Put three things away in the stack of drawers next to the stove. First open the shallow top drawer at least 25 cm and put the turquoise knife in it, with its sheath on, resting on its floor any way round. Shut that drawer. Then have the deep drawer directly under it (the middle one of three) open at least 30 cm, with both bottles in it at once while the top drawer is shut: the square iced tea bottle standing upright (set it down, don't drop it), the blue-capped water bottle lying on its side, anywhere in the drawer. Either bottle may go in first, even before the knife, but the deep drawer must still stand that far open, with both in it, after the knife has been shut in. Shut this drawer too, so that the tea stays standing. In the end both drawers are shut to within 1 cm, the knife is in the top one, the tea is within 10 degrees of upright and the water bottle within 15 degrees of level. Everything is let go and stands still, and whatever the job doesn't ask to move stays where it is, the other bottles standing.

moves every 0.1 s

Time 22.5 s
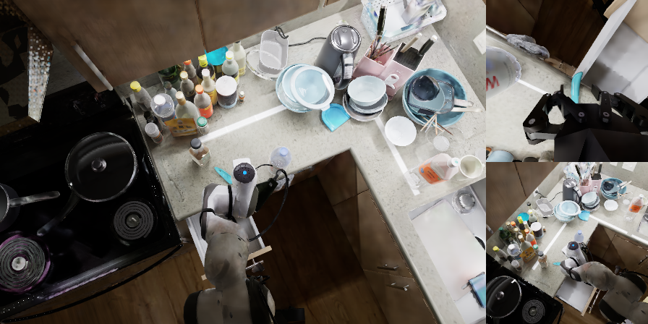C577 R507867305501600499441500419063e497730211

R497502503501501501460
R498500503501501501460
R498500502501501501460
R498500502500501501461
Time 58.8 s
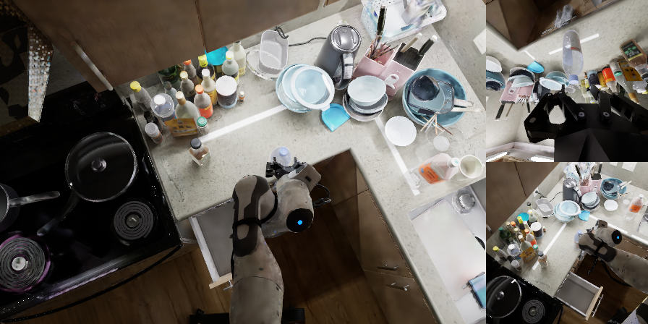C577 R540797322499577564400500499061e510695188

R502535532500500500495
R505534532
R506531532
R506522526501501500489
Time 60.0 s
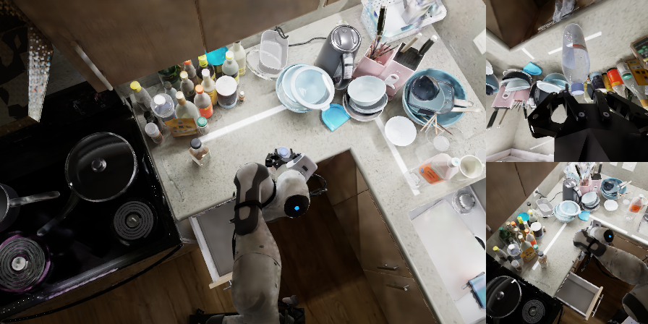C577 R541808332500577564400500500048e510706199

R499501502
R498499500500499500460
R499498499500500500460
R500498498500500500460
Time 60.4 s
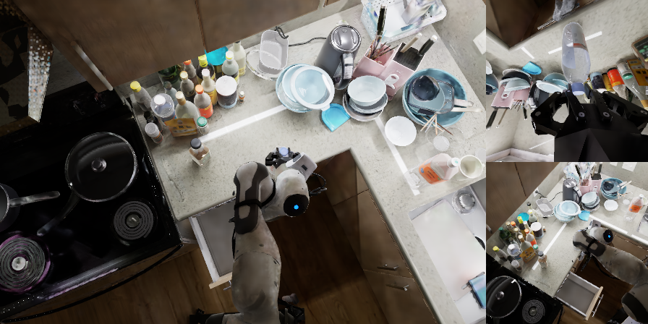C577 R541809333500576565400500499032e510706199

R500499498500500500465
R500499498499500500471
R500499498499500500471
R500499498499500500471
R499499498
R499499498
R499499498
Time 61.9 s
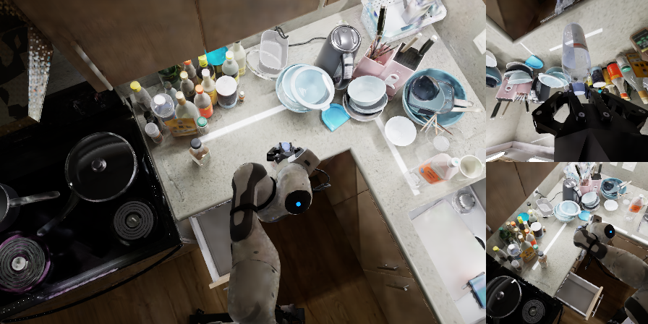C577 R541797334501576565400501500029e508702195

R497502492
R498502495
R498500497
R499498500
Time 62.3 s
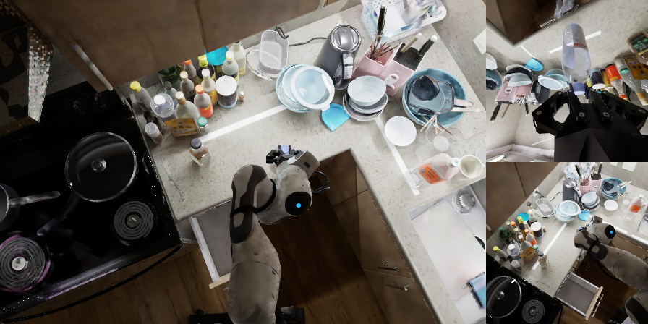C577 R541798332500577564400500500029e508701194

R499497501
R500498501
hold
hold
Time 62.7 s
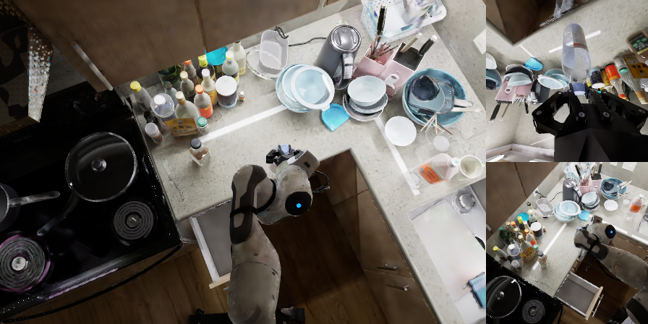C577 R541797332500577564400500500029e508701194

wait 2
R506503494500503502490
R511506487500507503490
R519510476500513506490
R525512468500518507490
R523509471500517506490
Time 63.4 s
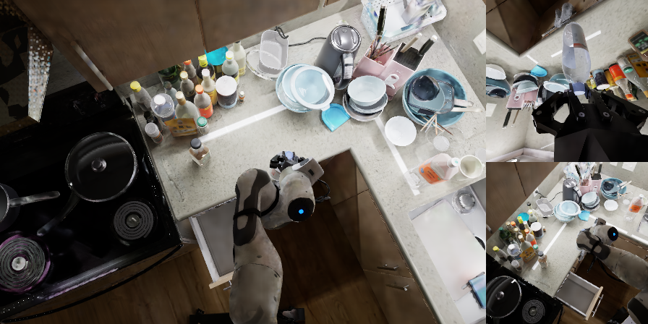C577 R545801326503578562401495510029e509700193

R524508468500518506490
R524508466501520507490
R522507469501518506490
R523508467501519507490
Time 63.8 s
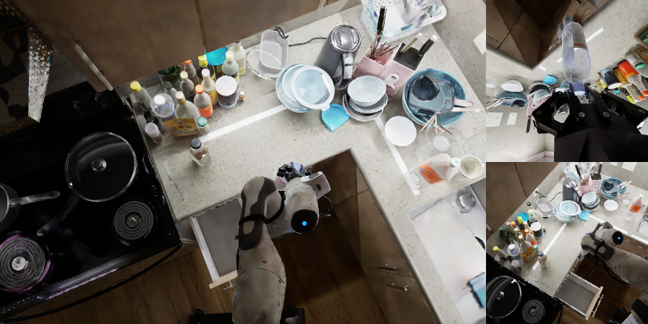C577 R552805316508580560404489527029e510698191

R524509465501521507490
R522507469501519506490
R521509466500520507490
R520511463500522507490
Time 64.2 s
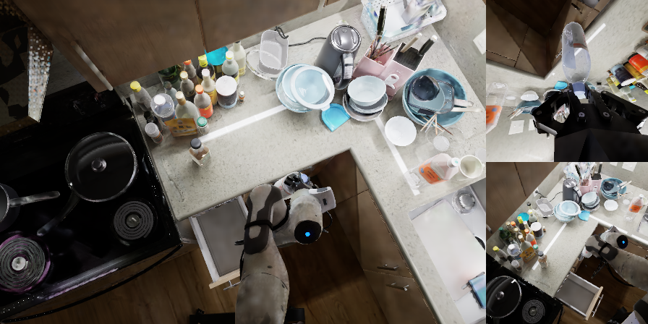C577 R559809307512581557412482544029e510696189

R515508471501519505490
R511510468501520506490
R508511465501523507490
R505514461500526508490
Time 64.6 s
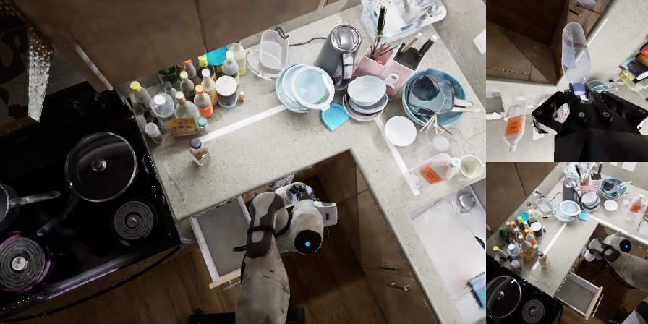C577 R562814297517583552425476561029e510695187

R502516458500527508490
R494518458500528508490
R489518459500528508490
R483518461500528508490
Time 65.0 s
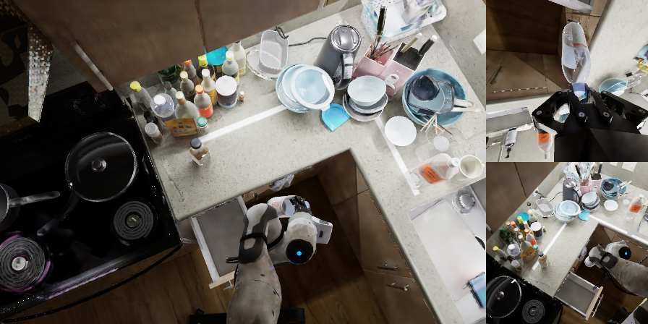C577 R560821284521587545447471580029e505694186

R480517463500527508490
R485512474500520504490
R484512477500519504490
R483514479500519504490
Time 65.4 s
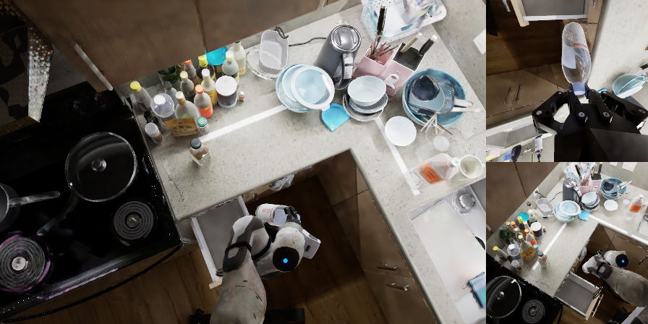C577 R552826274522590539468469590029e498694183

R485513482500517503490
R481516481500518503490
R478518480499519504490
R481516484499517504490
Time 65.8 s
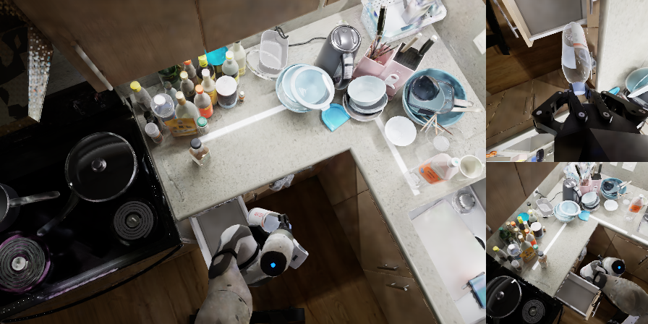C577 R544832266522592533488469594029e491695181

R480516483499517504490
R479517482500519504490
R482514485500517503490
R480515484500518504490
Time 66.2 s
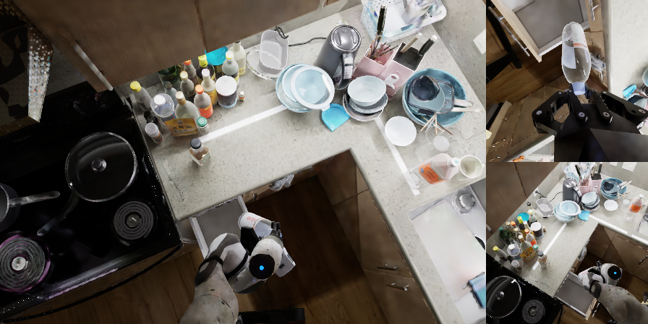C577 R536838258522594527506471596029e483696179

R478516483500519504490
R481514486501517504490
R479515485501518504490
R477517484501520505490
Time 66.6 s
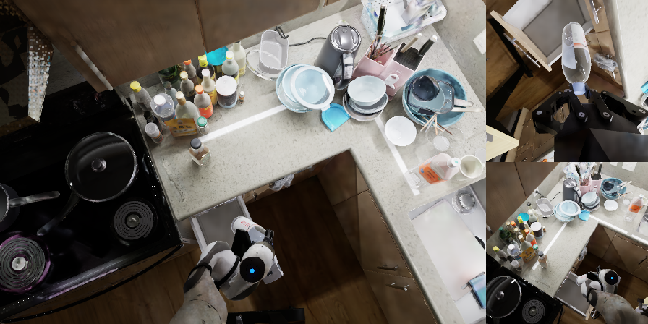C577 R529843251520596521525474593029e478698177

R479515488501518504490
R477518488501519505490
R475521487501521506490
R480519492502517505490
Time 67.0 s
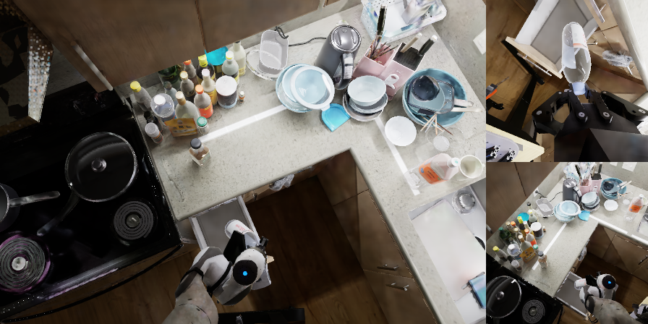C577 R521849244516597516544479587029e474700176

R480523493501519505490
R479527493501522506490
R484522498501517504490
R484528502502519505490
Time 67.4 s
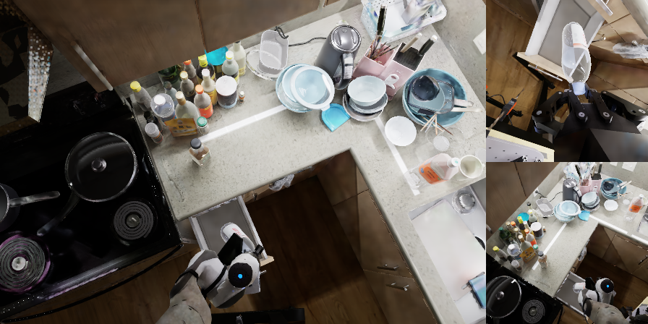C577 R515855238513599511560483578029e470702177

R483534506502522506490
R484542510501525508490
R487549513501526509490
R494539516501520506490
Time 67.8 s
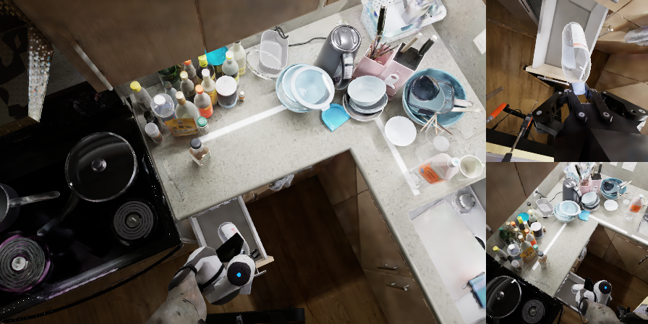C577 R509865235507600507577490563029e468708181

R497542520501518506490
R496545522502519506490
R494544522502518506490
R494549524502516505490
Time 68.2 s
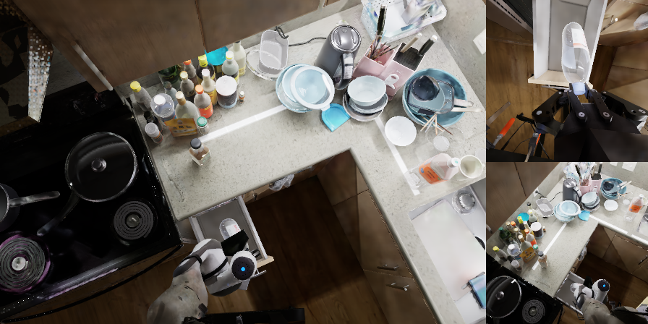C577 R507875238501600505587496550029e467717188

R494552526502515505490
R493556528503514505490
R495547525503511503490
R495548526503508502490
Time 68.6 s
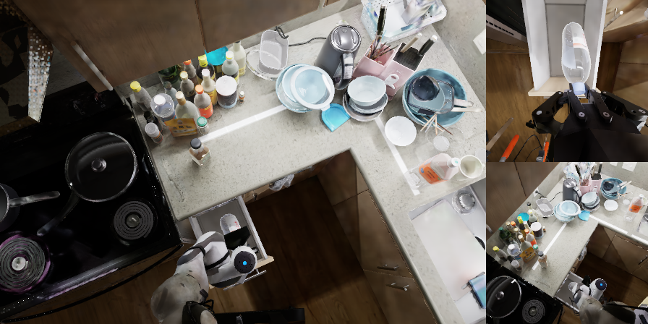C577 R504886242498600506592500540029e466727195

R494549528504506502490
R492552531504505502490
R495545526504504502490
R496547527504504501490
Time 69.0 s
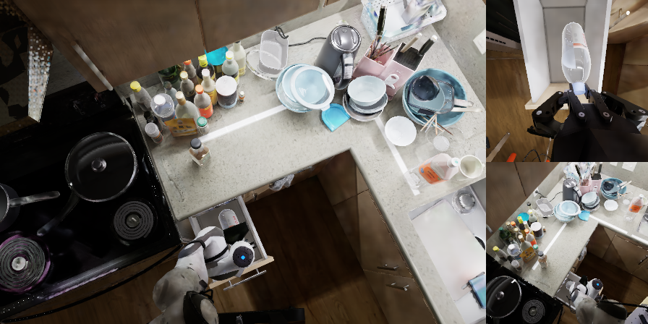C577 R502895247496600508593501537029e465736198

R495549528504503501490
R493553530505503501490
R495546526504503501490
R496549525504503501490
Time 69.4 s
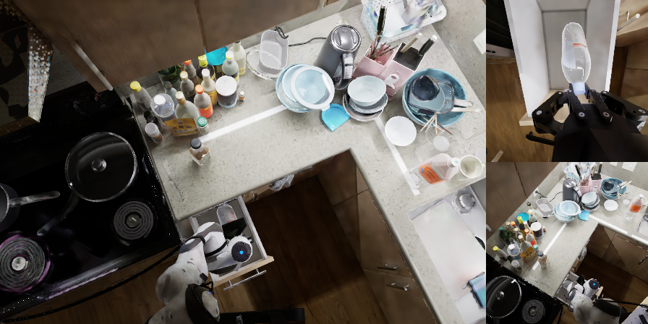C577 R499905253495599510593501537029e466746201

R496550526504503501490
R495554529505503501490
R497547525505503501490
R500551518503503500490
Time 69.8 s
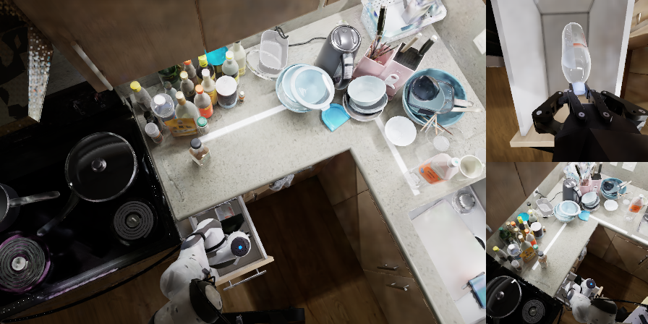C577 R496917259493599512593502537029e467758203

R503555512502503499490
R504552508501503498490
R509553497498501496490
R513553488496500495490
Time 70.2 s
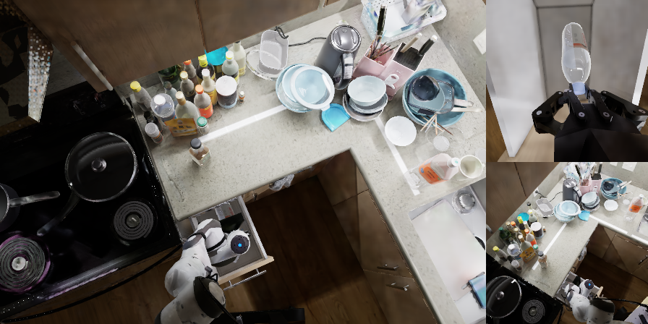C577 R496927260493599511593503537029e469768204

R511541489497501496490
R512542486497501496490e519535503
R513543484496501496490e520536503
R513548481494500496490
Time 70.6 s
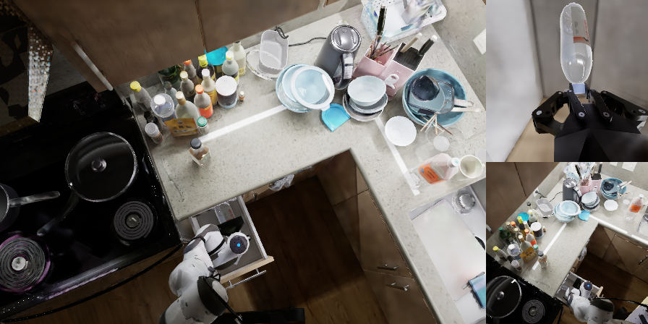C577 R499937254497600504592501539029e471776203

R514549481494501496490
R512542486496501497490
R509540487496501497490e518536497
R507537489496501498490e518532498
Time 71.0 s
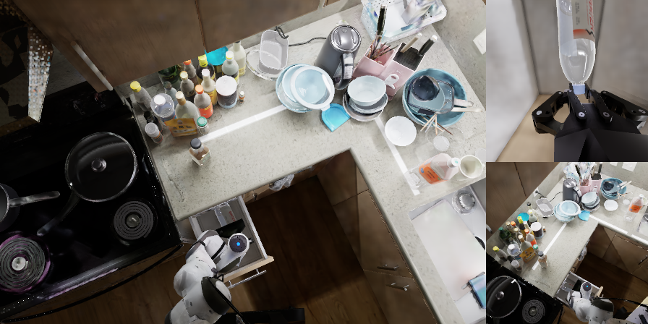C577 R502946249502600497592500540029e473784202

R506534491496501499490
R506531493
R505529493498502500490
R504527493
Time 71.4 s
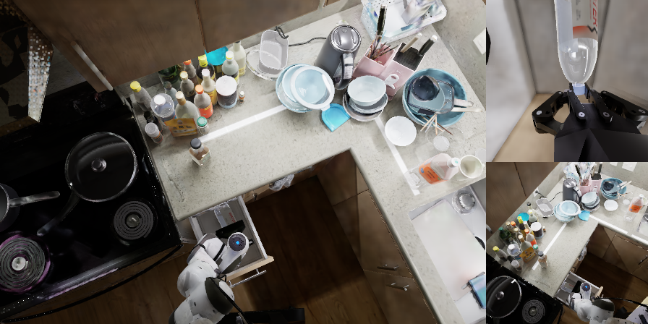C577 R503951247504600493591499540029e475789202

R503525493498501500490e519520501
R504523494e523517504
R504523494498502501490
R504522495
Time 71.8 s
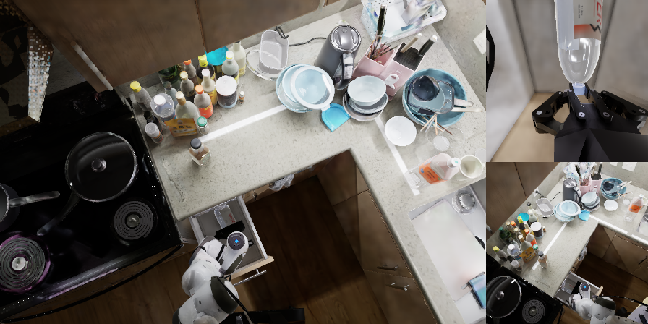C577 R504954245505599490591500542029e478791203

R504519497
R503517498501503501517
R502514499502502500517
R501513499502502500517
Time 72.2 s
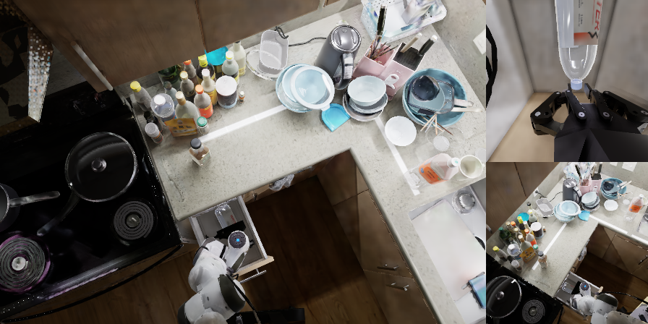C577 R504955245505599488591500541041e482791204

R500513499502502501510
R500512499502502501500
R501511499
R502508500
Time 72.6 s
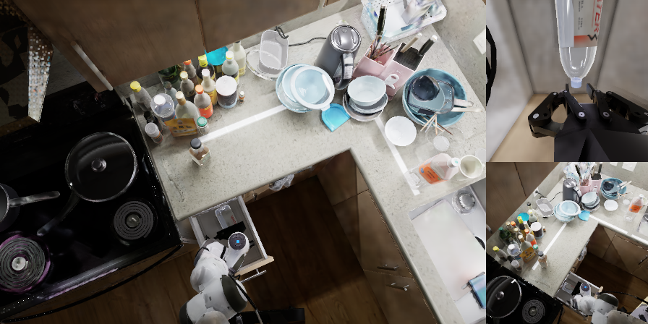C577 R504957244505599489592500540046e483793204

R501505501
R500501502
R499499501
R498498500
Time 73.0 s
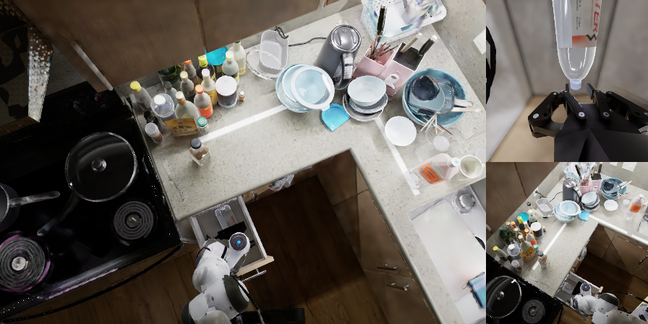C577 R505959245504599490592500540046e484794204

R499498499
R500498499
R500498499
R500498499
R500498499
R500498499
R500498499
R500498499
R500498499
R500498499
R500498499
R500498499
R500498498
R499486499500500501500
R498475500501499502500
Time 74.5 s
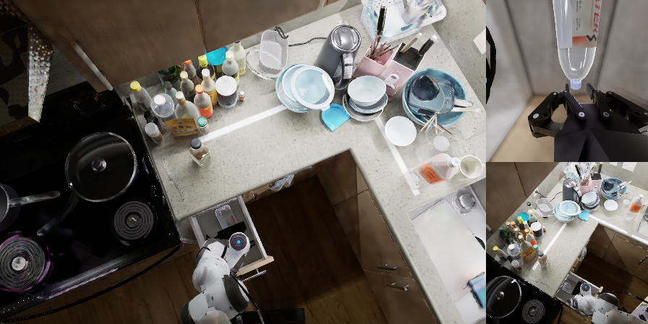C577 R505958245504599490592500540046e484792205

R495454503502498505500
R492437504503497508500
R492422505503498511500e529413534
R493413505503498512500e537404532
